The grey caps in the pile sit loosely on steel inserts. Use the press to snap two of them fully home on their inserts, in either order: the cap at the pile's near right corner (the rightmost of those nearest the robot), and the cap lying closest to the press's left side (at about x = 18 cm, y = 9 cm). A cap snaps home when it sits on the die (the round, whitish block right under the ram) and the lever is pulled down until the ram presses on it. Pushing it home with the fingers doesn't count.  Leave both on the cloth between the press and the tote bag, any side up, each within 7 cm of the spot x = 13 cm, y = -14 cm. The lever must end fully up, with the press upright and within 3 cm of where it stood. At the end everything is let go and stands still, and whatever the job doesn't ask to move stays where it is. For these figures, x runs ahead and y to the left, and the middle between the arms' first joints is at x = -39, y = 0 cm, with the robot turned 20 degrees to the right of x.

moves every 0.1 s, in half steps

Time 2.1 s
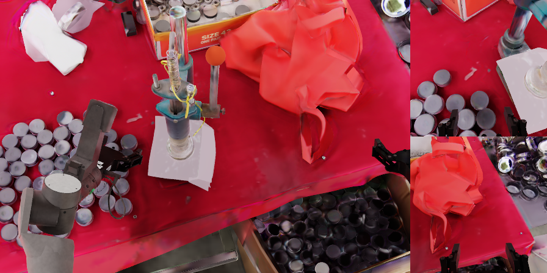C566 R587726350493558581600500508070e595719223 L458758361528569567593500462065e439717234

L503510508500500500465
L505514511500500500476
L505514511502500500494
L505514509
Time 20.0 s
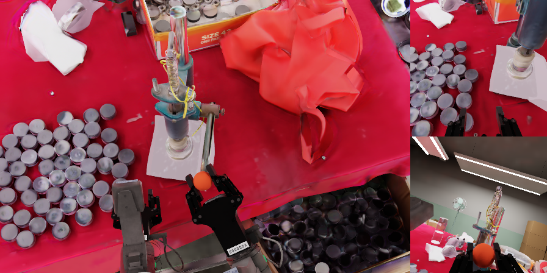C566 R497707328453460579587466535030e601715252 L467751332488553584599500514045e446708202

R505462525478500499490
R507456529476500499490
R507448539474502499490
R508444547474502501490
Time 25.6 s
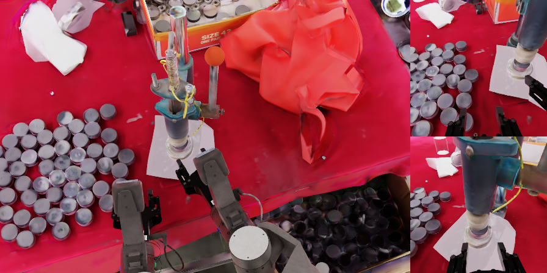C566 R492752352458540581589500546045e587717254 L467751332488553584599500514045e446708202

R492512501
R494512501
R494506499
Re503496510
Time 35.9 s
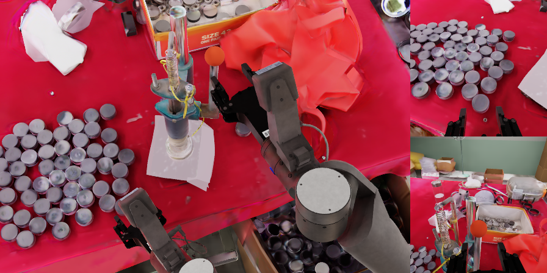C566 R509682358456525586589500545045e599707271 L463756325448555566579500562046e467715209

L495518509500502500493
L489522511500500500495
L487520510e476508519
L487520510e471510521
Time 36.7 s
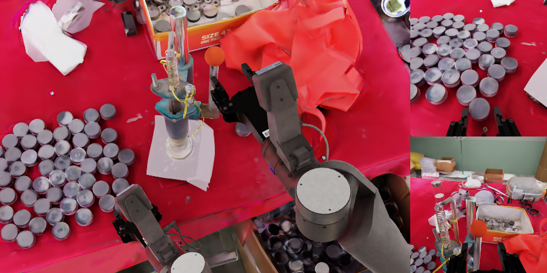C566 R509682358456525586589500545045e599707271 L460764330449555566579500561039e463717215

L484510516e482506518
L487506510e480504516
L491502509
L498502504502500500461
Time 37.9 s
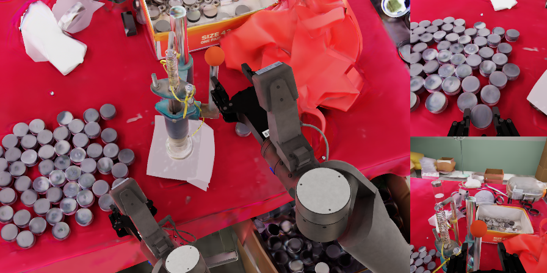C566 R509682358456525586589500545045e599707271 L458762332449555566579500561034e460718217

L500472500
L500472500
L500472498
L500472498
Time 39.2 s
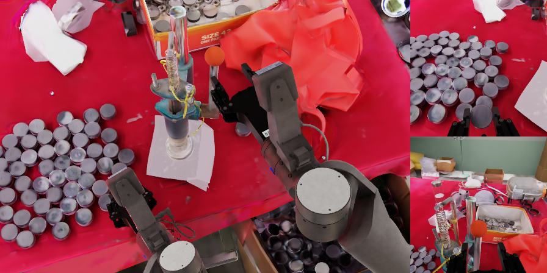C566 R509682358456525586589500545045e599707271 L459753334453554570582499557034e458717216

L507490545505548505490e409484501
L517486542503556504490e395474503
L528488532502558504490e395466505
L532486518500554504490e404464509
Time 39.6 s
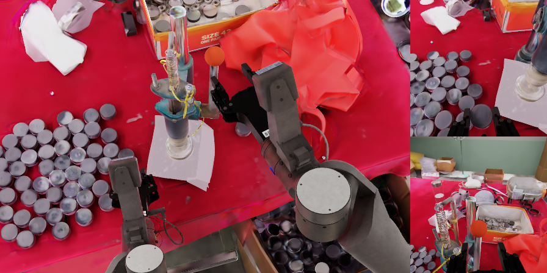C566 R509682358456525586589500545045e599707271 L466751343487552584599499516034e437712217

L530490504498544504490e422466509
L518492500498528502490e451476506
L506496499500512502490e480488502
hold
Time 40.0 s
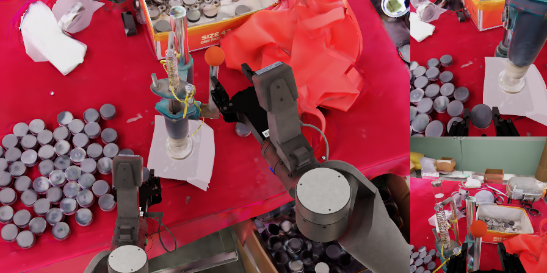C566 R509682358456525586589500545045e599707271 L469750343501553585600500499034e428708218

hold
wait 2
L503500504500502500490e498500504
L513502512500510498490e491498511
L523504523502520498490e479494522
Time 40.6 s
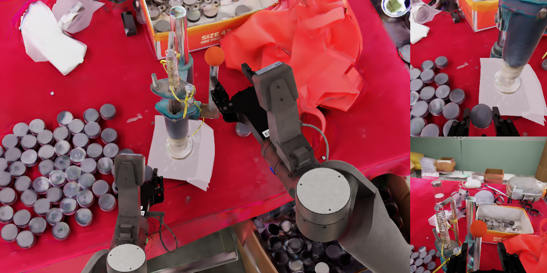C566 R509682358456525586589500545045e599707271 L471750344506553585600499493034e426708220

L528506532504528498490e468490532
L532506536506536499490e461486542
L530508534504540500490e458480545
L523508529502540502490e456476549
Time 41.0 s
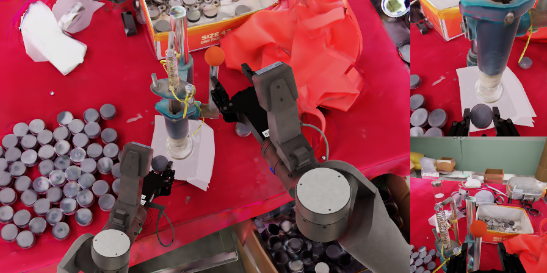C566 R509682358456525586589500545045e599707271 L479752350529550581594498467034e419704227

L515506526502540502490e456472549
L506504519502538504490e460470544
L496504514500534504490e465470538
L491500511500528504490e472472533
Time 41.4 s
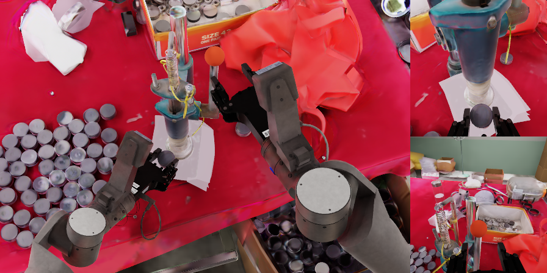C566 R509682358456525586589500545045e599707271 L482752352548550572584498445034e412699235

L487500508500520504490e479478526
L491500505500512504490e486486514
L496500503e495494507
hold
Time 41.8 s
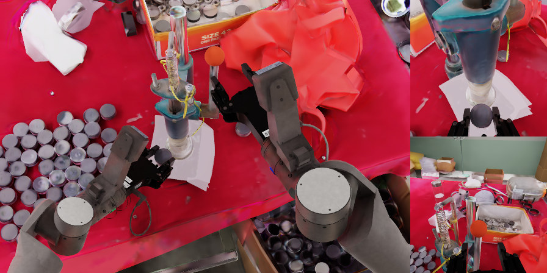C566 R509682358456525586589500545045e599707271 L480752353554551567578500437034e409696238

hold
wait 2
L505502509500500500508
L512504516
L517504522
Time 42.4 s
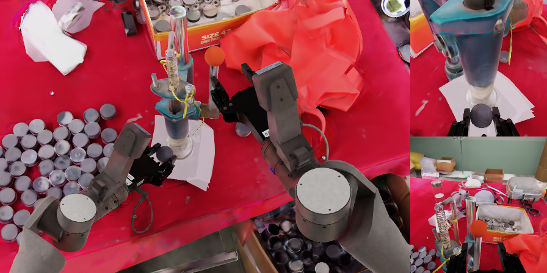C566 R509682358456525586589500545045e599707271 L481753355554552567578500437034e410698240

L519504522
L519502522
L519502522
L519500522
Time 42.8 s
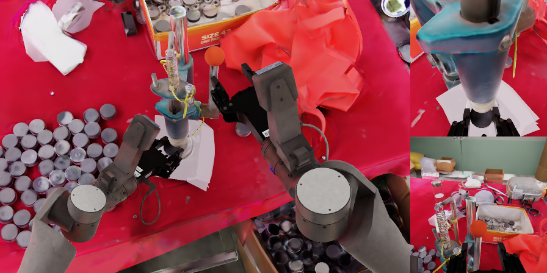C566 R509682358456525586589500545045e599707271 L485753359554552567578500437034e414701244

L519500522
L516500518
L512500514
L507500509
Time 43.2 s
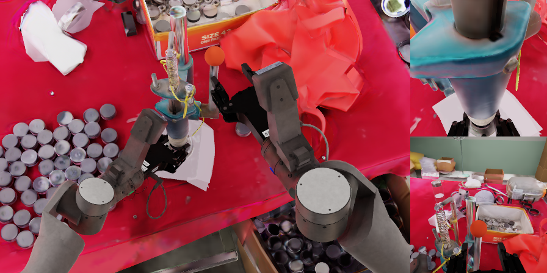C566 R509682358456525586589500545045e599707271 L487754362554552566578500437034e416703246

L503500506
L502500504500500500514
L500500504500498500512
L496498498500498500508
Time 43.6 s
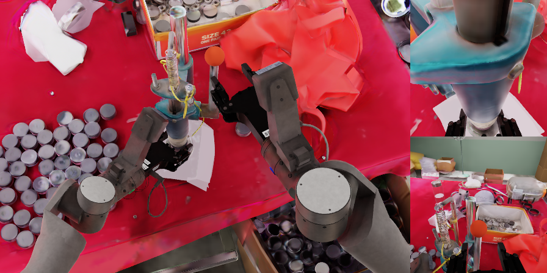C566 R509682358456525586589500545045e599707271 L487754363554552566578500437045e416703247

L493496491
L490492485
L486486482
L486484482
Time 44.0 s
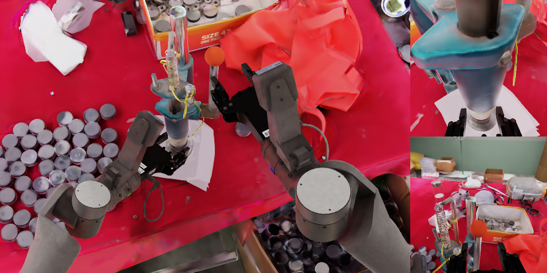C566 R509682358456525586589500545045e599707271 L486752360553552567578500437045e414701244

L484484482
L484484482
L484484482
L486482482
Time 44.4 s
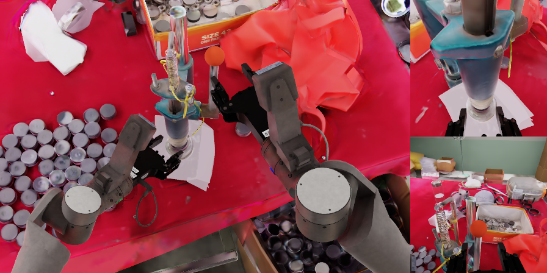C566 R509682358456525586589500545045e599707271 L483750357553552566578500437045e411698241

L486482482
L491488489
L497496496
hold
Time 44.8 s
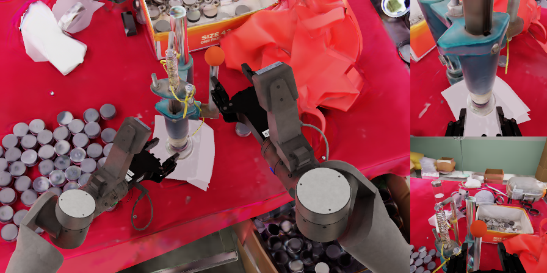C566 R509682358456525586589500545045e599707271 L481748355553552567578500437045e409696239

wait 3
L486498498e497496492
L455490491500498498500e487484474
L418480482498496498500e477468453
L396470473e472454444
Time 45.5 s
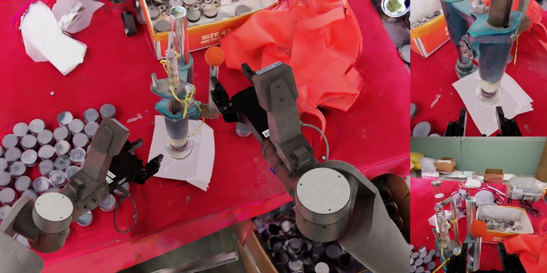C566 R509682358456525586589500545045e599707271 L471744352554551567579498438045e406692234

L399460472502500502500e472448446
L419460472e477450457
L450474480500502504500e485466472
L479490489e493484489
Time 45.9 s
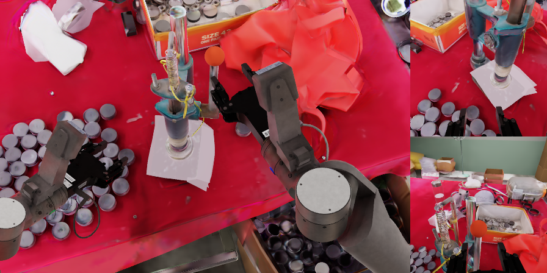C566 R509682358456525586589500545045e599707271 L457737348554551567578500438045e402684226

L494500497
hold
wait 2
R490502515
R480504532
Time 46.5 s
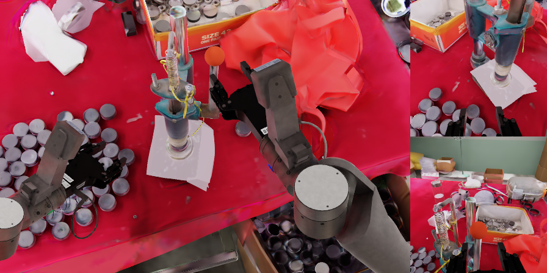C566 R508682360456525586589500545045e598706272 L457737348554552567578500437045e402684226

R473504543
R470502545
R475502539
R480502532
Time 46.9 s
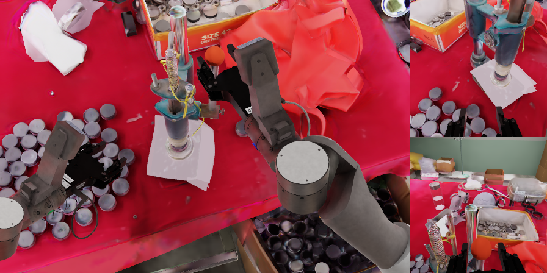C566 R503683368456525586589500545045e594704276 L457737348554552567578500437045e402684226

R487502521
R490500513
R495500505502498500460
R496500500502498500460
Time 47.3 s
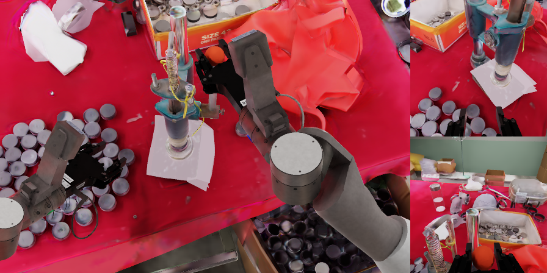C566 R501683371456524586589501546033e592703278 L457737348554552567578500437045e402684226

R500502500500500498467
R502502500500500498470
R502502500500500500470
R502502500500500500470
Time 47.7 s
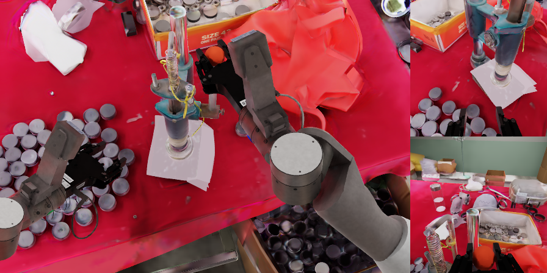C566 R501683371455524586589500546031e593703278 L457737348554552567578500437045e402684226

R499502488504500498490
R499500476510500499490
R497502455518500500490
R495504441522500499490
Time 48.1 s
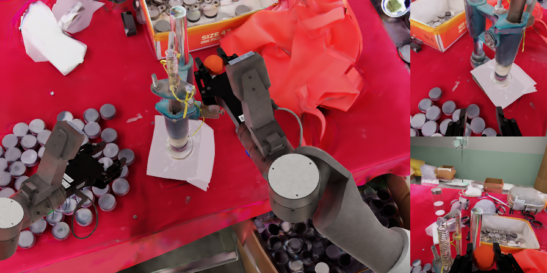C566 R501682365456516588589495545031e596704275 L457737348554552567578500437045e402684226

R492512431522500499490
R491518428524500499490
R491526426526498499490
R491532424526498499490
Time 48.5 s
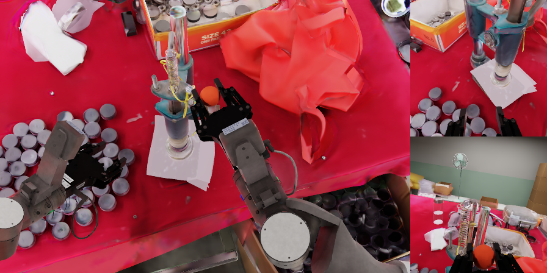C566 R500685352457498590589485543030e601707268 L457737348554552567578500437045e402684226

R494526453512498499490
R493532455512498499490
R493538445522498499490
R493534457514498498490
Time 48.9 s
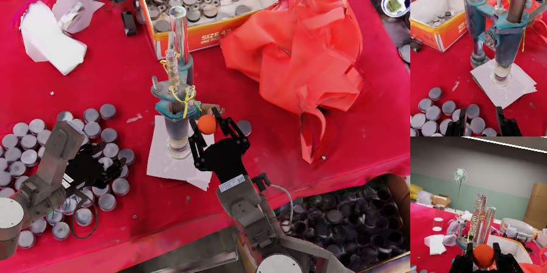C566 R499689343456487589589479540030e604709264 L457737348554552567578500437045e402684226

R492538463512498497490
R491546455520498498490
R490560448522498499490
R492564453520498498490
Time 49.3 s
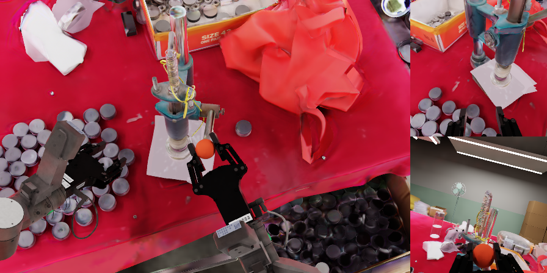C566 R498696335456471585589472536030e605710261 L457737348554552567578500437045e402684226

R493546471508498497490
R493544477506498497490
R492544479512498497490
R492546479508498497490
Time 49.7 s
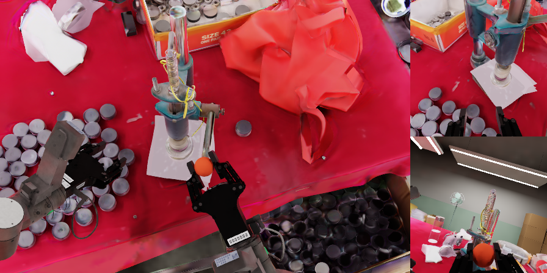C566 R498702330456463582589468534030e603711260 L457737348554552567578500437045e402684226

R492542485506498497490
R492538487506498497490
R491538489504498497490e486512480
R491534491e489514476
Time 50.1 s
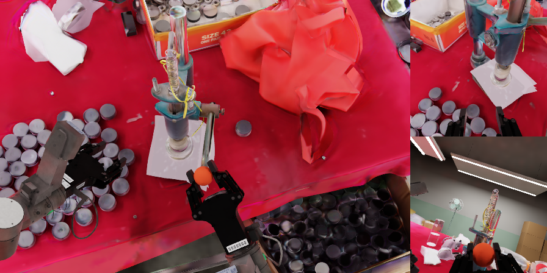C566 R497706328455458579588466532030e601713258 L457737348554552567578500437045e402684226

R493532493500500498490
R493528493502500498490
R495528495502498496490
R495528495502498496490
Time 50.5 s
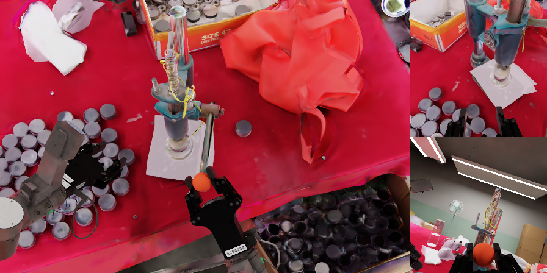C566 R497709327455455577588464531030e599714257 L457737348554552567578500437045e402684226

R496522498e492508485
R496516500e494508483
R496516500
R496514500
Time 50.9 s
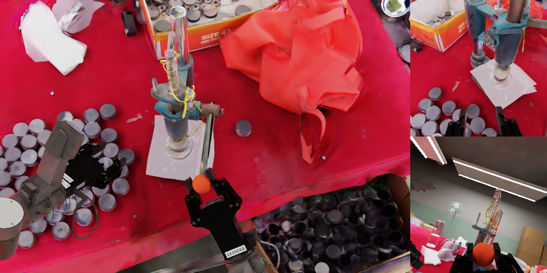C566 R497710327455454576588464530030e599714255 L457737348554552567578500437045e402684226

R496514500
R496514500
R496514500
R496514500
R496514500
R496514500
R496514500
R496514500
R496514500
R496506503492500499490
R497496506488500499490
R499482512484500498490
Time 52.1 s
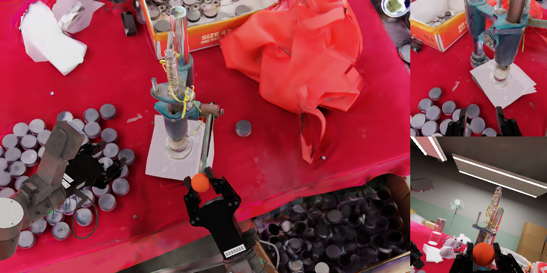C566 R496708327455458579588465532030e600714255 L457737348554552567578500437045e402684226

R502472516482500500490
R505460525478500501490
R507454529478500501490
R507448539476502501490
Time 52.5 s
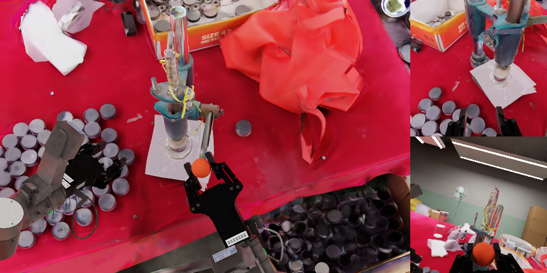C566 R497701332455471584588471538030e603713255 L457737348554552567578500437045e402684226

R508442547474502501490
R509444556472502501490
R509448558472502501490
R511452562473502503490
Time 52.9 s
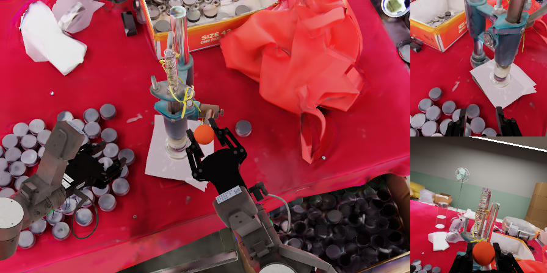C566 R498691342455489589588480542030e602712259 L457737348554552567578500437045e402684226

R510456566473500503490
R510462570473502503490
R509466572473502503490e460496533
R507478543484502502490
